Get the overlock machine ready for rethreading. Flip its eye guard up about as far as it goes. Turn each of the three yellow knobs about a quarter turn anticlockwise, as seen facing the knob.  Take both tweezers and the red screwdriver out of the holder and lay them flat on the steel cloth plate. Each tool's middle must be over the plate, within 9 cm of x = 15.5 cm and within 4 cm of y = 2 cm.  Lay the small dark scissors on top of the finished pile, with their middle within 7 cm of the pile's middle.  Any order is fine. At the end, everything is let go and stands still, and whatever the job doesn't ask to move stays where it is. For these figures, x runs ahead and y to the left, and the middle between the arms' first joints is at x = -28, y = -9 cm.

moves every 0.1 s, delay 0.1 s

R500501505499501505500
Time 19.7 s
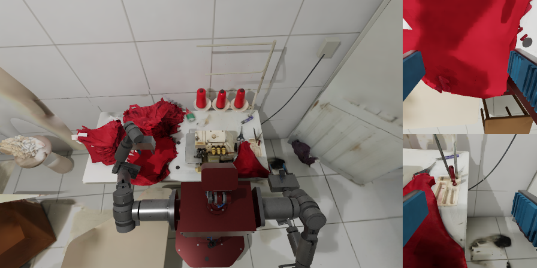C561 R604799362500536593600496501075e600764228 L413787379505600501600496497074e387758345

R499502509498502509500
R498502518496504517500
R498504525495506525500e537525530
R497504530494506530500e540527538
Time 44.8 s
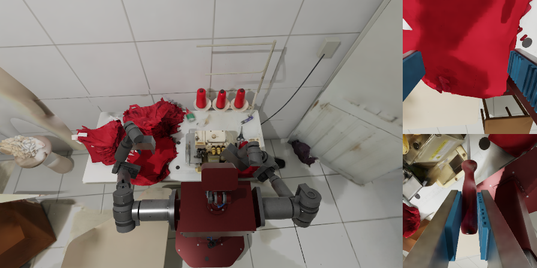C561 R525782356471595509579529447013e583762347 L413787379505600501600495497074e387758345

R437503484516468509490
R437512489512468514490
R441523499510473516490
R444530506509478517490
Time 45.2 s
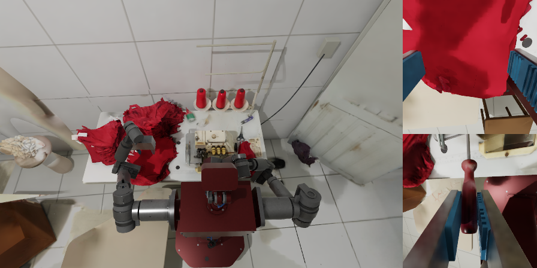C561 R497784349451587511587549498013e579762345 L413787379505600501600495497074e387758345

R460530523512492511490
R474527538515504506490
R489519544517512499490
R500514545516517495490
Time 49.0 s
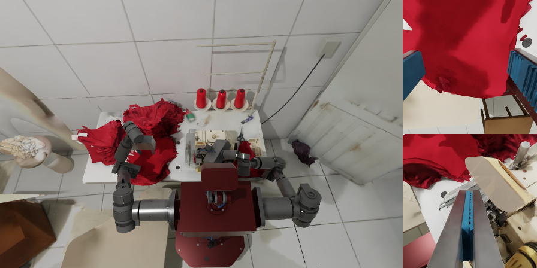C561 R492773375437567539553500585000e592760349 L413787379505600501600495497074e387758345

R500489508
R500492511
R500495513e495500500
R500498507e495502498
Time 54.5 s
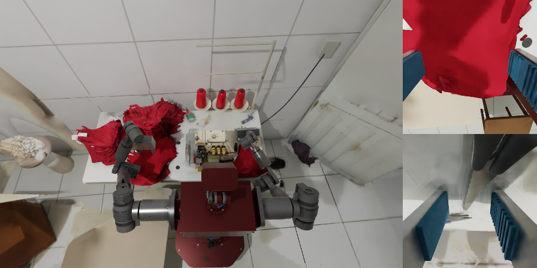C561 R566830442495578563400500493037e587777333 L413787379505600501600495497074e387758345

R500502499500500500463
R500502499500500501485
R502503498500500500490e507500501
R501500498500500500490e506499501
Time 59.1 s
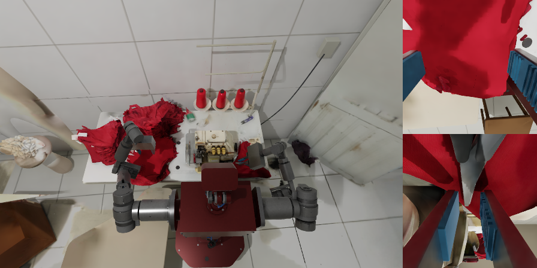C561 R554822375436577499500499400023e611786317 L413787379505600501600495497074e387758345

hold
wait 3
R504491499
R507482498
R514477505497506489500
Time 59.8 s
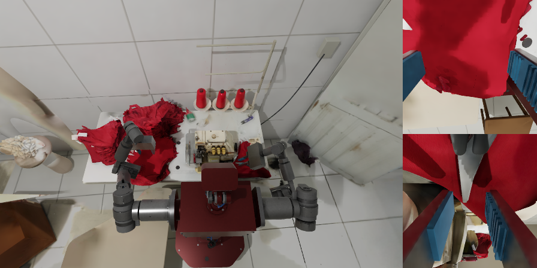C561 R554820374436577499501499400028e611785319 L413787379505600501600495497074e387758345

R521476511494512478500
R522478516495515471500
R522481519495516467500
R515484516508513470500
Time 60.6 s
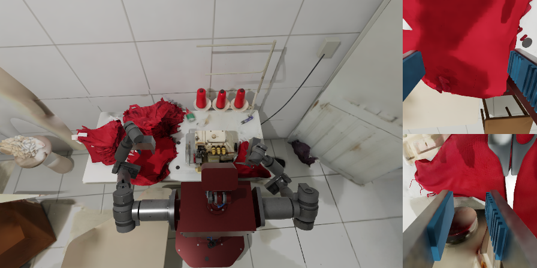C561 R564805383498593536475535410028e604778330 L413787379505600501600495497074e387758345

R479496488537490494500e520526443
R472494484536490496500
R466492480536489497500
R456488477536488500500e516508455
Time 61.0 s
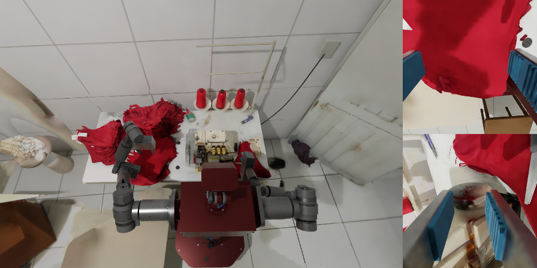C561 R554803379496560580489579440028e612787310 L413787379505600501600495497074e387758345

R448485475536486503500e507506465
R442480478529483510500
R440477482522480514500
R442473490513479518500
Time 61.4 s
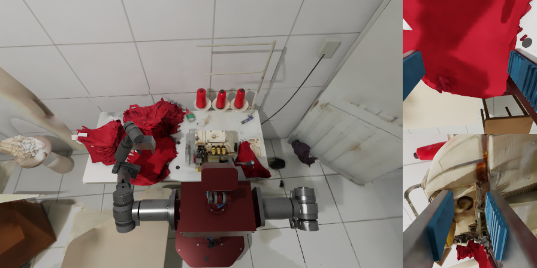C561 R531795369473516595486597480028e615789301 L413787379505600501600495497074e387758345

R446474494506478519500
R461480497504483514500e502495514
R475487499503489509500e500498507
R488495499501495504500
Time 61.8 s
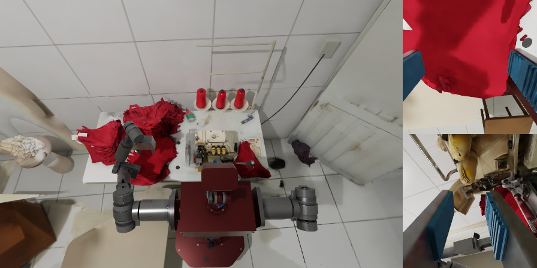C561 R512786367447497585468593484028e616787308 L413787379505600501600495497074e387758345

R497498500
hold
hold
R501500511500501506500
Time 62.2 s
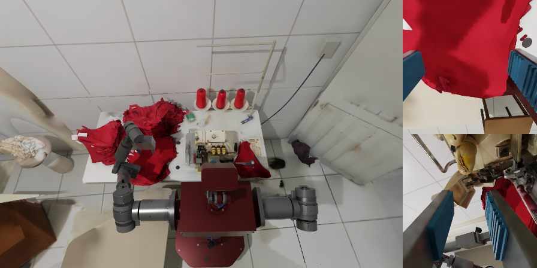C561 R510785367445495583467593483028e616786310 L413787379505600501600495497074e387758345

R502501521500501512500
R502501524502501513500
R502501523502502513500
R501500513501501507486
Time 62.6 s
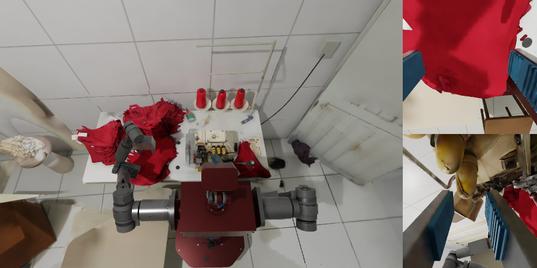C561 R511787375448486584452586484028e614786313 L413787379505600501600495497074e387758345

R500500503501500501486
R500500500500500500494
hold
hold
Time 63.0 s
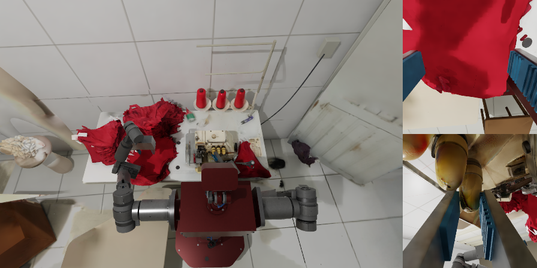C561 R511786377449483584448584485017e613785314 L413787379505600501600495497074e387758345

hold
R500500500500498487507
R500500500499495475500
R500501500498493469500
R500501499498493466500
R500500499498493466500e501494511
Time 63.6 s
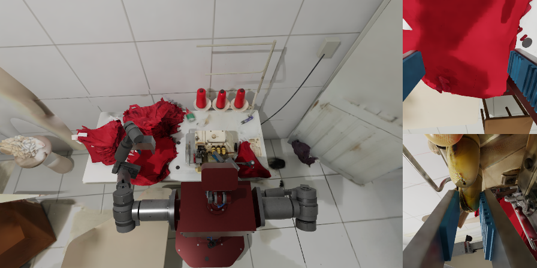C561 R511786377441505581485597483017e619782317 L413787379505600501600495497074e387758345

R499501499497494466500e488494520
R499501499497496476500
R499501499497497485500
R500500500499498493515
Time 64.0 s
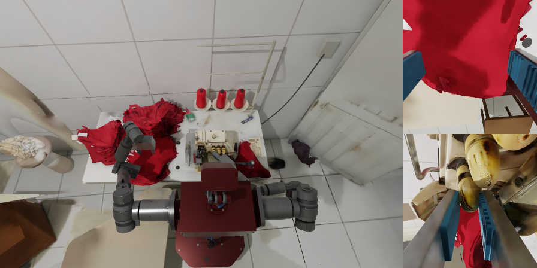C561 R511786377443532575529594481017e617780323 L413787379505600501600495497074e387758345

R500500500500499499515e498503495
R500499499500503514506e510515468
R500499498500506528500
R501499499502507534500
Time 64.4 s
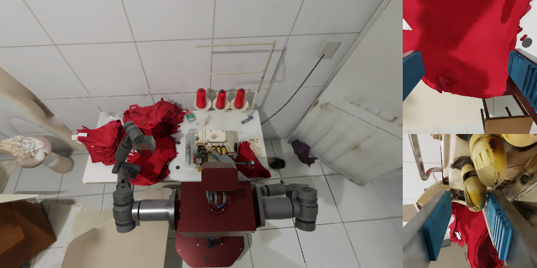C561 R511785377441526576517597480032e617782319 L413787379505600501600495497074e387758345

R500502498502504523500
R500503498502504521500
R500500499501504522500
R499501498502504524500
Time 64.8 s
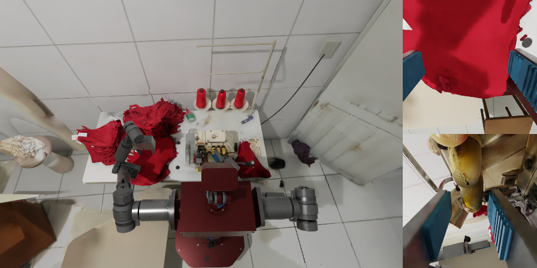C561 R511786377442502581477595481032e619787306 L413787379505600501600495497074e387758345

R499499501502505531500
R499499500502503518482
R499498500501501503482e495503495
R500500500500500500493e499501495
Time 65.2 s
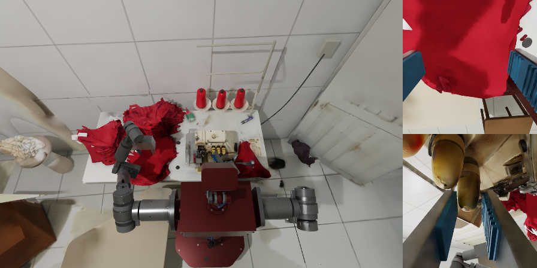C561 R511787377448484584449584485019e613789305 L413787379505600501600495497074e387758345

hold
R500500500500498488500
R499500500499495476500
R500501500498494472500
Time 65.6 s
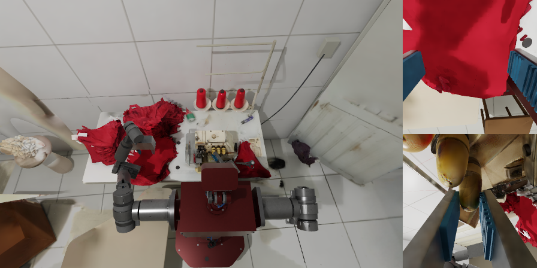C561 R511787377445490583461591485017e615788303 L413787379505600501600495497074e387758345

R501501500498496482500
R501500501498497483500
R500500500499497484500
R500501499497496479500
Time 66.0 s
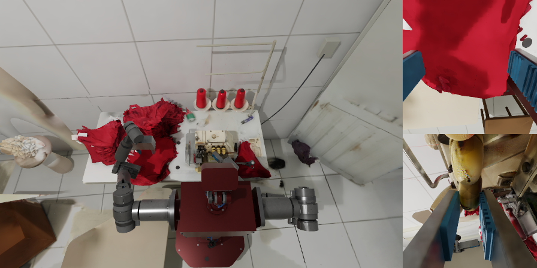C561 R511787377440510579493598482017e619787303 L413787379505600501600495497074e387758345

R500501500498494469500
R500501499498495475500
R500500500498497485500e485499516
R500499501499499493515e490503501
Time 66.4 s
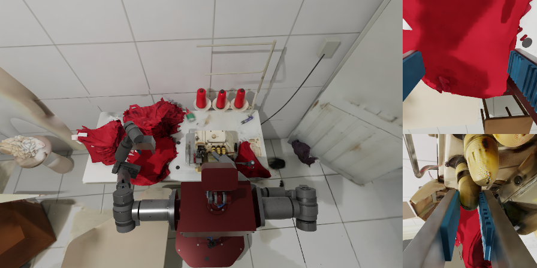C561 R511787376442533575529594482017e615785314 L413787379505600501600495497074e387758345

R500499500499500499515
R500498493500501505506
R500497487501502510500
R504498488501505518500
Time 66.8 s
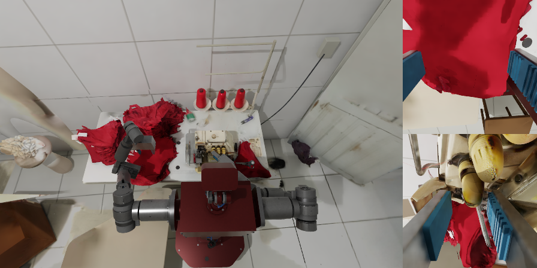C561 R511786375442532575528594481031e614787310 L413787379505600501600495497074e387758345

R508499490501507524500
R512501495502508528500e509506439
R514501501503509527500e504503453
R510505499502505517500
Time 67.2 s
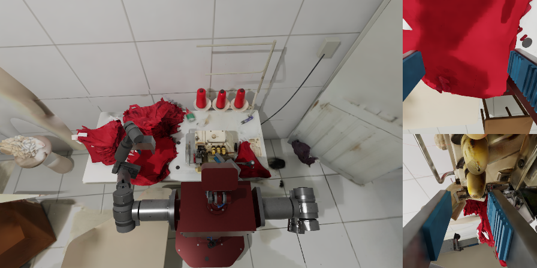C561 R515785372444509582488597481031e618789292 L413787379505600501600495497074e387758345

R507503504502504517500
R509501510502507523500
R506501513503505518500
R501501514502502512500
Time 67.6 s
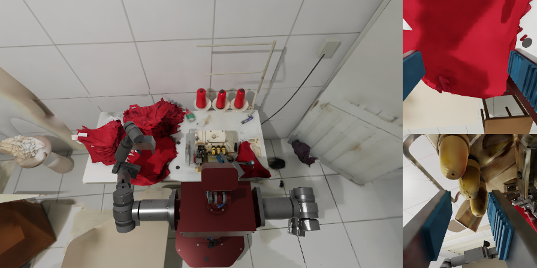C561 R519787375451492587458590485031e618789290 L413787379505600501600495497074e387758345

R500501510501501505482
R500500502500500501482
R500500500500500500493
hold
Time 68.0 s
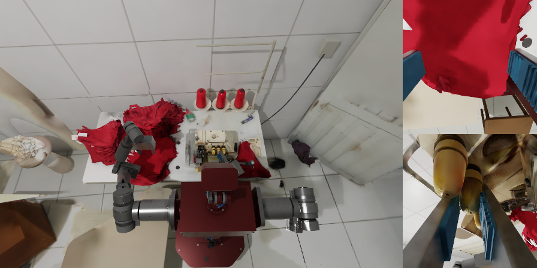C561 R519787378453487587452586486018e616790294 L413787379505600501600495497074e387758345

hold
hold
R500500500500498488507
R500501500500496476500
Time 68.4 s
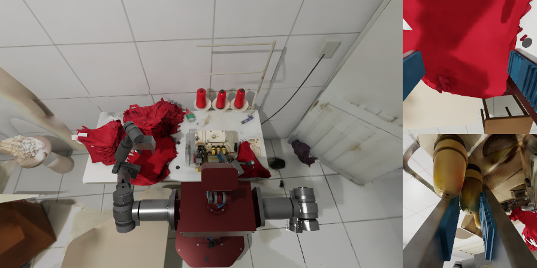C561 R519787378452489587455588486018e616790293 L413787379505600501600495497074e387758345

R500501499498496473500
R500501499498497482500
R500500500498497483500
R500500499499497483500
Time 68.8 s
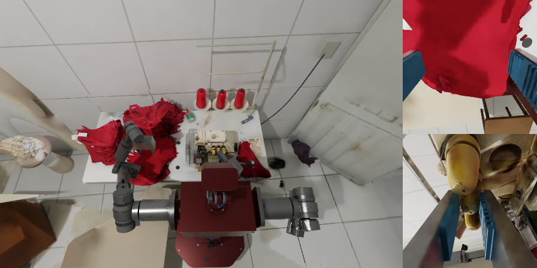C561 R519787378447507584488598485018e618789290 L413787379505600501600495497074e387758345

R499501498498496478500
R500501499499495469500
R499501499498495475500
R499501500498497484500
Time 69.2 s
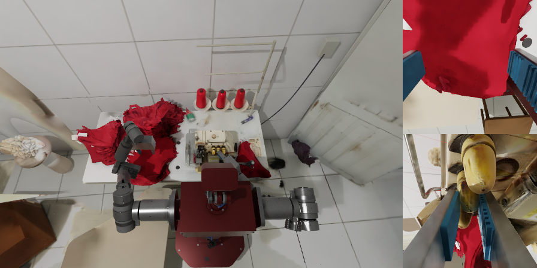C561 R519787378448527581526595485017e616789296 L413787379505600501600495497074e387758345

R500500500500499493515e490502504
R499500500500500499515e495502494
R500501499500502514506
R500499498500504528500
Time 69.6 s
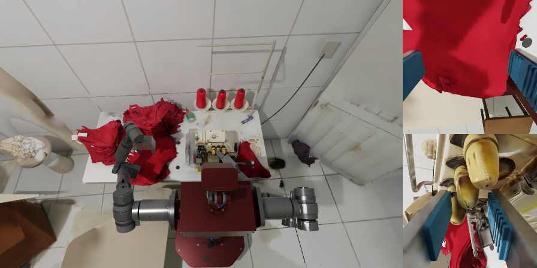C561 R518787377448530580530594484031e613790298 L413787379505600501600495497074e387758345

R503497500502506531500
R500501498501504523500e493501457
R500503498501503518500e493501476
R499502499501503522500
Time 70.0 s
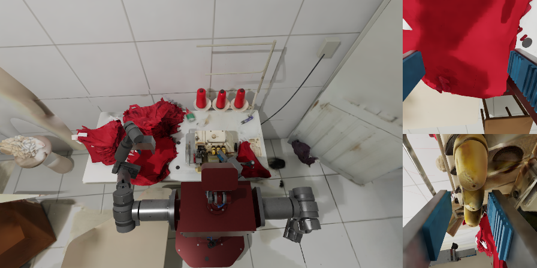C561 R519787377446509584490598483031e615790282 L413787379505600501600495497074e387758345

R499502500502503523500
R499500500502502517500
R500498501502503520500
R500499502501503515483
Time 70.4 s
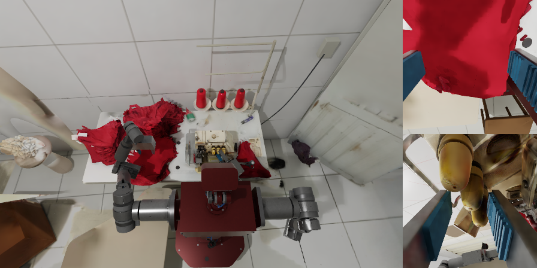C561 R519787378451492587458590485031e615790285 L413787379505600501600495497074e387758345

R499499501502501503483
R499500500500500500493
hold
R500500500499498488500
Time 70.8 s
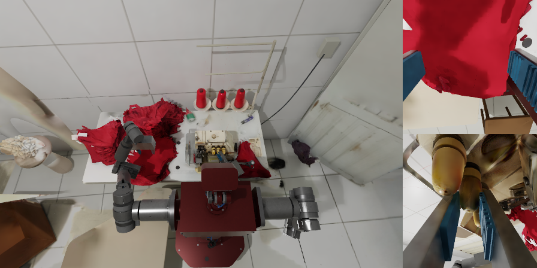C561 R519787378453487587451586487017e614791286 L413787379505600501600495497074e387758345

R500500500499496476500
R501502500498496475500
R500501499499497482500
R501499501499498485500
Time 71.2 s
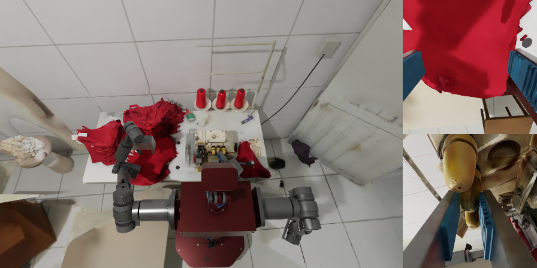C561 R518787378447503585482597485017e613790280 L413787379505600501600495497074e387758345

R500500499499497484500
R498501498497495477500e507501530
R499501499497494469500e503502550
R499501499498495474500
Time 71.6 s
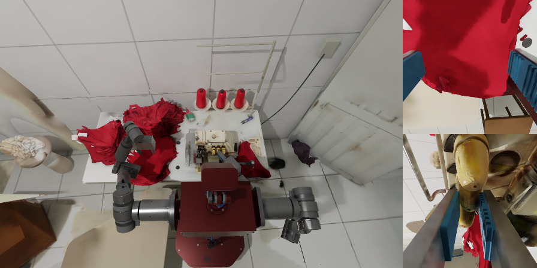C561 R518788378447522582515598484017e612791283 L413787379505600501600495497074e387758345

R498501498499497484500
R500500500500499493516
R500499500500500499516
R500499493500501505505
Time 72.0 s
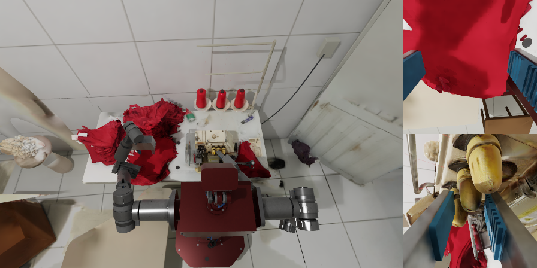C561 R519787378449533580535592484029e610791293 L413787379505600501600495497074e387758345

R499498486500501509500
R503499486501503518500
R508499489501506526500e502494435
R512498494502508525500e492492437
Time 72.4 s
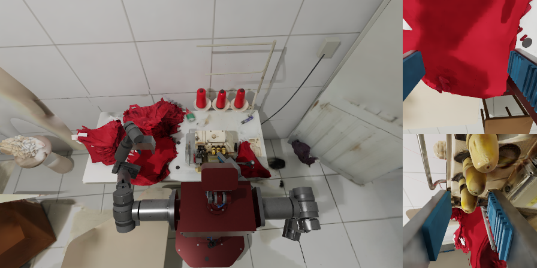C561 R519786374447521582513598484032e612791282 L413787379505600501600495497074e387758345

R507502495501505517500
R507504498501504513500
R506501499501504515500
R507501503503505519500
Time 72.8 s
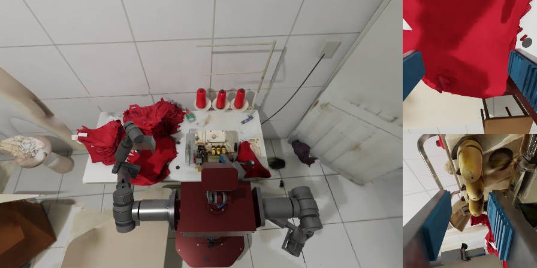C561 R523786372451505587482597484032e612789268 L413787379505600501600495497074e387758345

R509501508503506524500
R506500513503505519500
R502500516502502512500
R501501510501501506482
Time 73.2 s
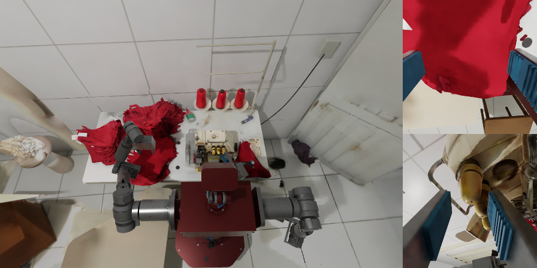C561 R526787376458490590454588489032e615790277 L413787379505600501600495497074e387758345

R500500502500500501482
R499500499500500500492
hold
hold
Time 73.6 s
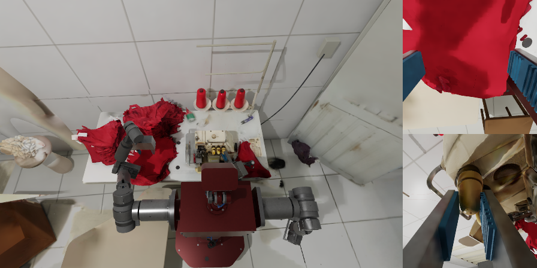C561 R526787378459488590451586489018e614790280 L413787379505600501600495497074e387758345

hold
R500500500500500500506
R500500500499498487500
R500501500499497475500
R500502499498496474500
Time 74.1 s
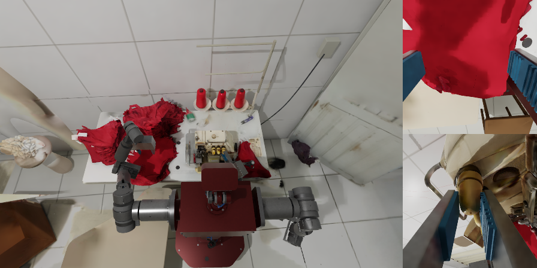C561 R526787378457494590464592488018e614790277 L413787379505600501600495497074e387758345

R499500499499497482500
R500500499498498486500
R500501499499498484500
R500499499499497480500e501503511
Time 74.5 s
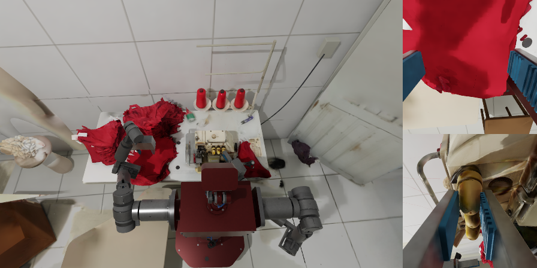C561 R526787378453509588494599487018e609789269 L413787379505600501600495497074e387758345

R499500499498497484500e508504521
R498502498497496479500
R499500499499497478500
R498500499499497485500
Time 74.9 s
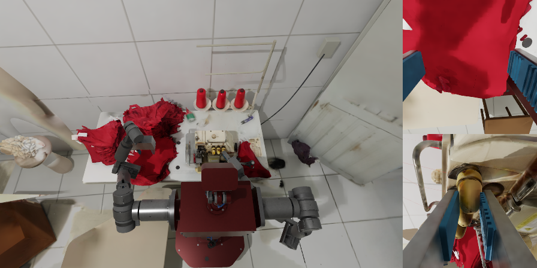C561 R526787378455525586525596486018e610791276 L413787379505600501600495497074e387758345

R500499500500499493514
R500500500500500498514e495501497
R499500499500502514506
R499499497500504528500
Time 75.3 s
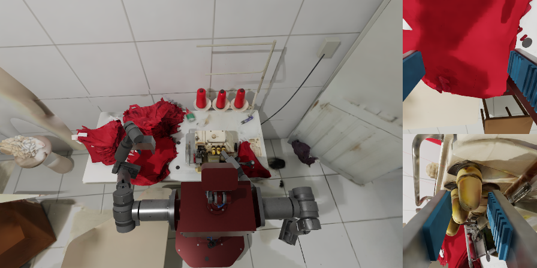C561 R525787377455527585530594486031e608791278 L413787379505600501600495497074e387758345

R504492502504505530500
R500502498501502524500
R498510496498502517500e493496485
R499506499500503516500e513502512
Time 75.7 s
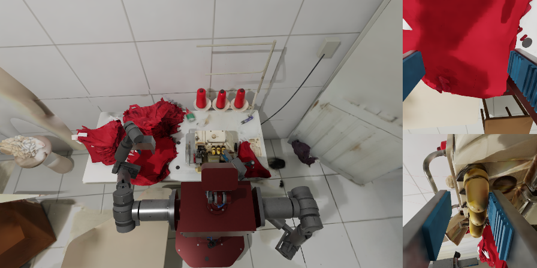C561 R526787377453508588490598486032e606789264 L413787379505600501600495497074e387758345

R499498499503501514500
R499497500503502521500
R500499503502504530500
R500499502503502517483
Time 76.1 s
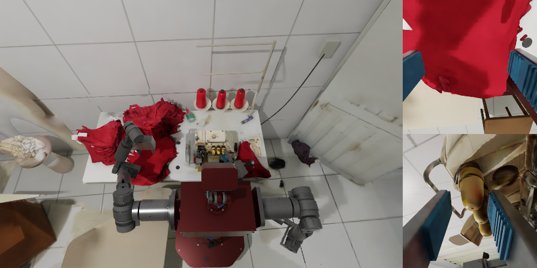C561 R526787378457493590458590487032e611790272 L413787379505600501600495497074e387758345

R500499501502500503483
R500500500500500500493
hold
R500501500499498487500
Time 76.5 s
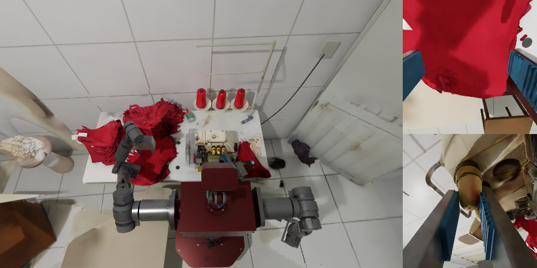C561 R525787378458488590451586489018e612790276 L413787379505600501600495497074e387758345

R500501500499497475500
R501501500498497474500
R500500499498497482500
R502500500498499487500e483497483
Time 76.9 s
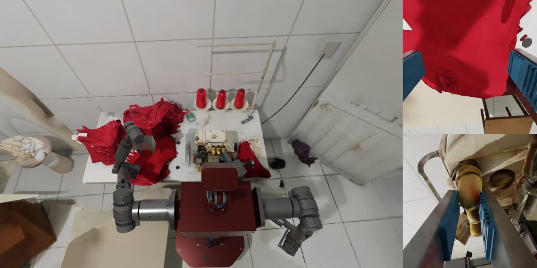C561 R525787377453503588483598487018e609789267 L413787379505600501600495497074e387758345

R500500499499498485500e493499496
R500498501499497481500
R499501499498497484500
R498502498498496478500
